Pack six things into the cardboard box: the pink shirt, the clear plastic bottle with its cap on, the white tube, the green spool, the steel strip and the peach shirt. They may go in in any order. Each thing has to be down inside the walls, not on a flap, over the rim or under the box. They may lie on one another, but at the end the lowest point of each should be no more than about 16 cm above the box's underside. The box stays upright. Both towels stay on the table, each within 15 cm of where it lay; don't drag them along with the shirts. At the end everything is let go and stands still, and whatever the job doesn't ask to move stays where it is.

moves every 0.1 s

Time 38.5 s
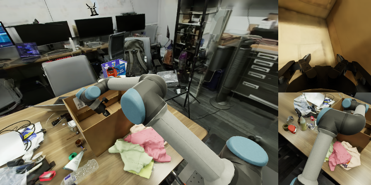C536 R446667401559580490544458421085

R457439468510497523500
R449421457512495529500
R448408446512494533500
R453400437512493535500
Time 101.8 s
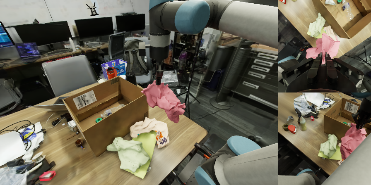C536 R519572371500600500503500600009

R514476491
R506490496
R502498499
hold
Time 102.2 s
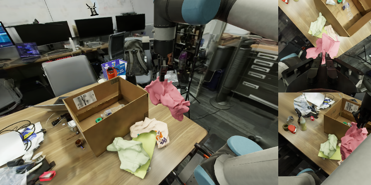C536 R521568369500600500503500600009

hold
hold
hold
hold
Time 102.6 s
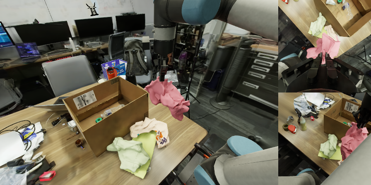C536 R521567369500600500503500600009

hold
hold
hold
hold
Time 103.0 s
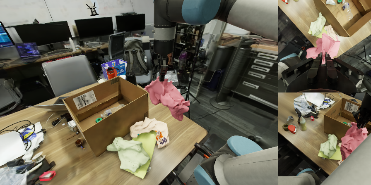C536 R521567369500600500503500600009

hold
hold
hold
hold
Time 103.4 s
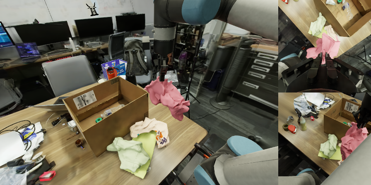C536 R521567369500600500503500600009

hold
hold
hold
hold
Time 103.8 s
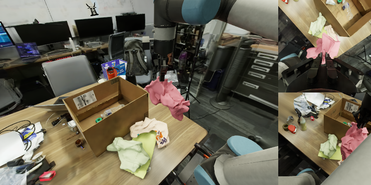C536 R521568369500600500503500600009

hold
hold
hold
hold
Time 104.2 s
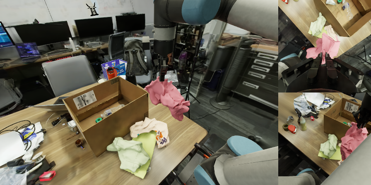C536 R521568369500600500503500600009

hold
hold
hold
hold
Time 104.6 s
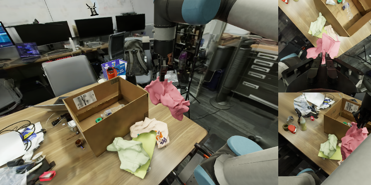C536 R521568369500600500503500600009

hold
hold
hold
hold
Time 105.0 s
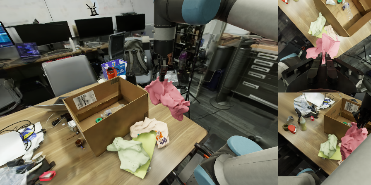C536 R521568369500600500503500600009

hold
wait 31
R495498505500497500491
R483494516501491500491
R463490532502482501491
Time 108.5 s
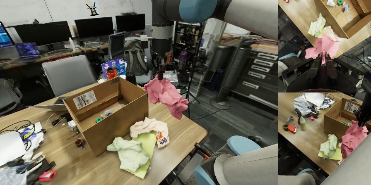C536 R518566372500600501497499600009

R442489546503473501491
R424492556503466501491
R410498559503462500491
R400507558504460500491
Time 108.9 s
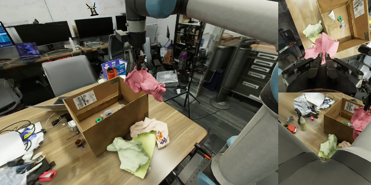C536 R495563389497600504462495592009

R395517551504460500491
R398525541504462500491
R409529530504468500491
R427527520503475500491
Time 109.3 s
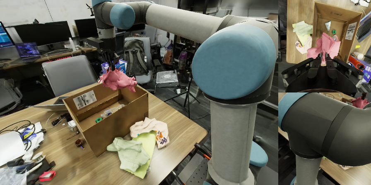C536 R460569405494600508424490565009

R452521511502484500491
R477512505500492500491
R492506501
R497504500
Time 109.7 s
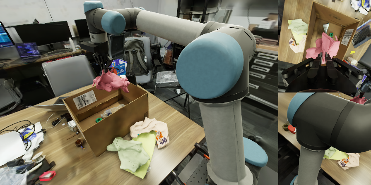C536 R449573408492599508416489553009

R498504500
R498504500
R498504500
R498503500
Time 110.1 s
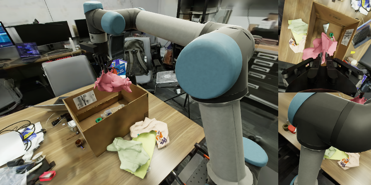C536 R448574408492599508416489553009

R499502500
hold
hold
hold
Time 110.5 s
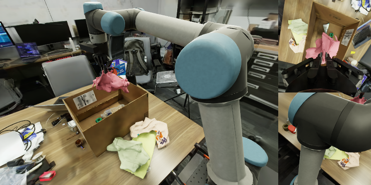C536 R448574408492599508416489553009

hold
hold
hold
hold
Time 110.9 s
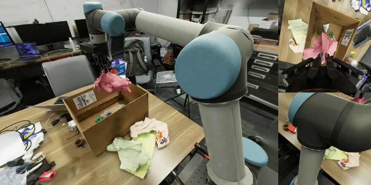C536 R448574408492599508416489553009

hold
hold
hold
hold
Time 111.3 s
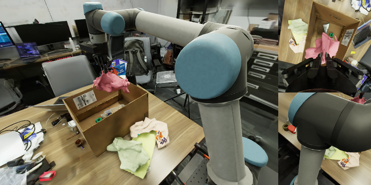C536 R448574408492599508416489553009

R497512504
R491542513499499498491
R485585523498498497491
R484624529497497496491
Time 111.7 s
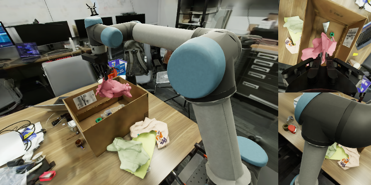C536 R444593413495600506415492552009

R490647526496496497491
R497599516497497498491
R504597509497497498491
R509598504497498497491
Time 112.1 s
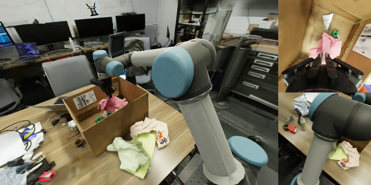C536 R443634418498600502412497548009

R513617501497497497491
R512576498498499498491
R508535499
R504509501
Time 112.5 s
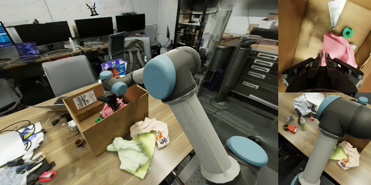C536 R446659418500600500412500547009

R502501502
R502501502
R502501502
R502500502
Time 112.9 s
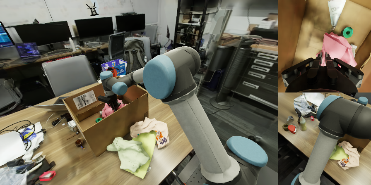C536 R446659418500600500412500547009

hold
hold
hold
R500500500500500500525
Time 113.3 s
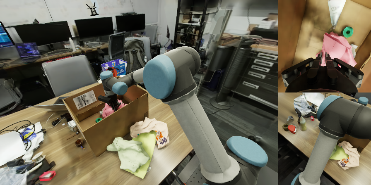C536 R446659418500600500412500547009

R500500500500500500525
R500500500500500500525
R500500500500500500515
hold
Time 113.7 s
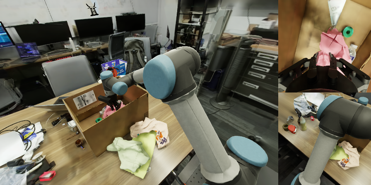C536 R446659418500600500412500547034

hold
hold
hold
hold
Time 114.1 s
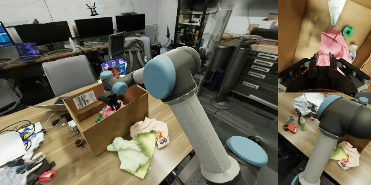C536 R446659418500600500412500547034

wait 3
R500497500
R500493500
R500487500
R499481500
R499478501
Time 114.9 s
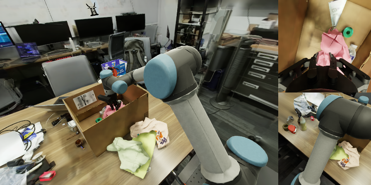C536 R447657418501600499412501547034

R498479501
R498480502
R498485502
R498488501
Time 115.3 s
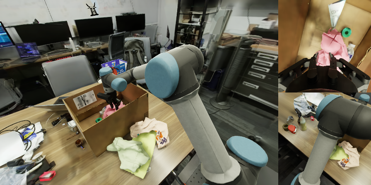C536 R447654418501600499412501547034

R498491501
R498491501
R498491501
R499494501
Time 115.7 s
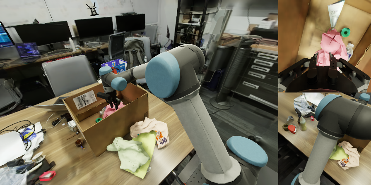C536 R446652418500600500412501547034

R499496500
hold
hold
hold
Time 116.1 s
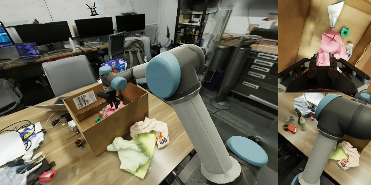C536 R446651418500600500412500547034

hold
R504495500
R515480501501502501500
R531461502502505503500
R548444501504508504500
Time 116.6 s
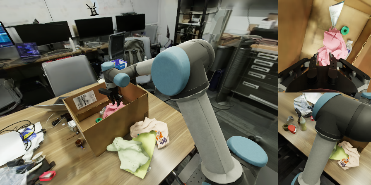C536 R453642418498600502413497550034

R561435497505509504500
R571432491506510504500
R575435485506511505500
R575443480506512505500
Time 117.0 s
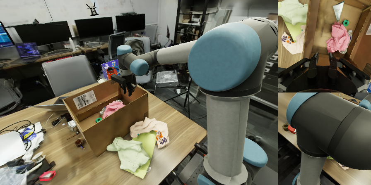C536 R478618415493599510421488560034

R569453476505511505500
R559465476505509504500
R546477479504507503500
R529488486502505501500
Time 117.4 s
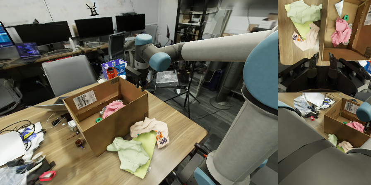C536 R497605406489598517428481567034

R514497494
R504501499
R502503500
R501503500
R501503500
R501503500
R501503500
R501503500
R501502501
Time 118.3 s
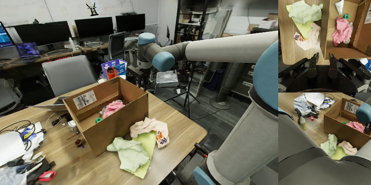C536 R499604405490598517429481568034

hold
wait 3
R503510501499502500500
R513536502497507499500
R527569501494515499500
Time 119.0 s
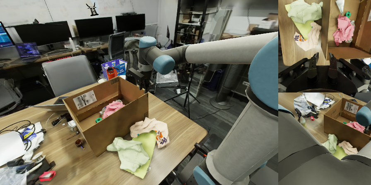C536 R502612406491598516433483572034

R542596495492522498500
R552608484490526498500
R556606472490527497500
R553593463490526497500
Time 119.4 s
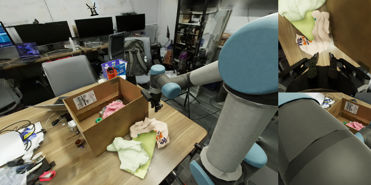C536 R520648399497600506459494591034

R544572463492521497500
R529545472495514498500
R514520486498506499500
R503505496
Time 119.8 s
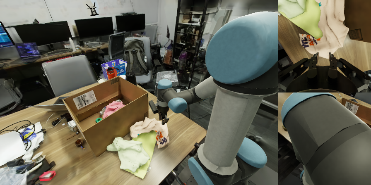C536 R530664391500600500474500596034

hold
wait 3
R498505500
R496509500
R495514500
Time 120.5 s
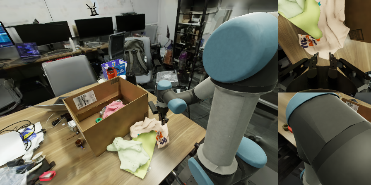C536 R529665391500600500474500596034

R495515499500499500500
R496515499
R496514498
R497514499
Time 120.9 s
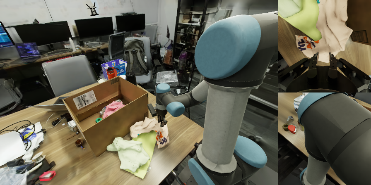C536 R528671391500600500473500596034

R498510498
R499509499
R500509498
R500510498
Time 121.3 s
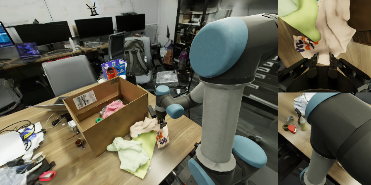C536 R528674391500600500473500596034

R500509498
R499508499
R500508499
R500505498499499500466
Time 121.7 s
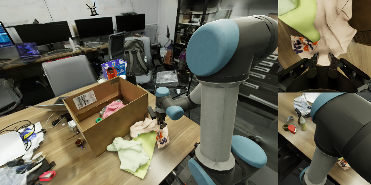C536 R527676391500600501473499596034

R500503497499499500466
R500502497499500500466
R500502498499500500481
R500501498499500500488
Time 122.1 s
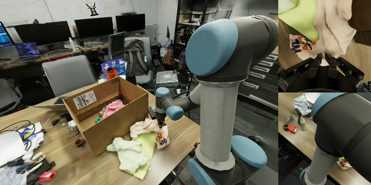C536 R527677391500600500473500596012

R500501498499500500488
R501501499500500500488
hold
hold
